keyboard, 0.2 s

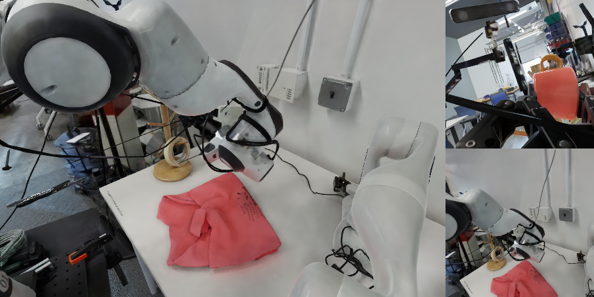R -127 290 708, -72 -29 63, 55 32 77, 40. Camera 598, 0 53 84, 100 0 0

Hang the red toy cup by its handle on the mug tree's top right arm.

> a4 f2 w3 x39
